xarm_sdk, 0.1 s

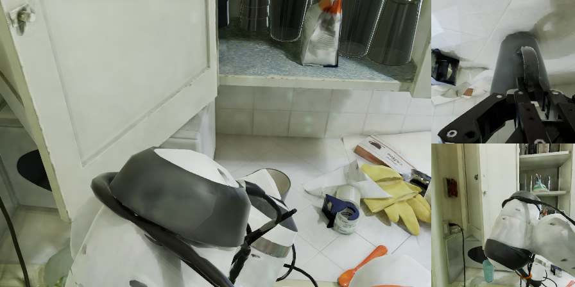R 475 -172 97, 35 -68 -64, 89 46 0, 17. Camera -36 308 802, 64 -46 -61, -58 -81 0
arm.set_servo_cartesian([475.3, -171.8, 96.5, 179.9, 50.0, 117.4])
arm.set_gripper_position(161)

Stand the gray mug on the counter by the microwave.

arm.set_servo_cartesian([465.0, -186.6, 90.4, 179.7, 51.0, 115.3])
arm.set_gripper_position(3)
